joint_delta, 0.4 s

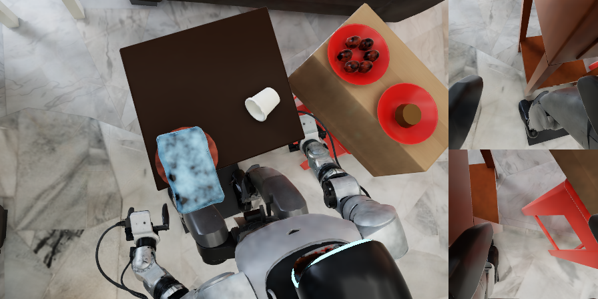R joints -15 -10 -11 75 -1 -7 2, 215 -258 581, 52 -21 -82, -11 -98 18, 78. L joints 17 22 12 40 -7 -16 -36, 152 248 634, 69 -22 -69, -23 -97 8, 78. Camera 206 142 1615, 3 -15 -99, -34 -93 13

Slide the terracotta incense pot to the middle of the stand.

L630542538213318506297500
